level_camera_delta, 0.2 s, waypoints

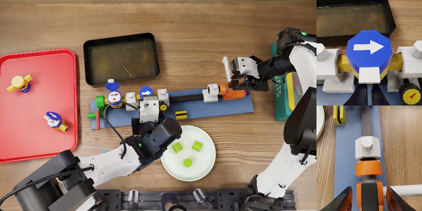R 248 788 335, -64 77 -3, -5 0 100, 36. L -33 816 263, -10 50 86, 99 1 11, 6. Camera 906, 0 95 31, 100 0 0

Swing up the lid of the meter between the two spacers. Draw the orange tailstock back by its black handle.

R500501500499500500467 L500500500500500500499
